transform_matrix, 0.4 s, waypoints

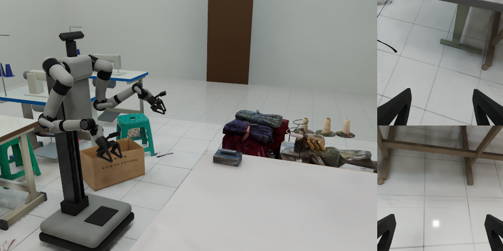R 486 -280 150, 76 -10 -64, 3 -98 18, 89. L 461 345 223, 67 25 -70, 33 -94 -1, 61. Base. Camera 1462 -1621 922, -36 87 -34, 92 38 0
right matrix: 0.649 0.026 0.760 0.486 0.156 -0.983 -0.100 -0.280 0.744 0.184 -0.642 0.150; gripper: 0.089
left matrix: 0.659 0.334 0.674 0.461 0.224 -0.943 0.247 0.345 0.718 -0.012 -0.696 0.223; gripper: 0.061
base: 0.000 0.000 0.000

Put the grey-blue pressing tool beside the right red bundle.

right matrix: 0.648 0.027 0.761 0.486 0.158 -0.982 -0.100 -0.280 0.745 0.185 -0.641 0.150
left matrix: 0.659 0.333 0.675 0.461 0.223 -0.943 0.248 0.346 0.718 -0.013 -0.695 0.223
base: 0.020 0.000 -0.021
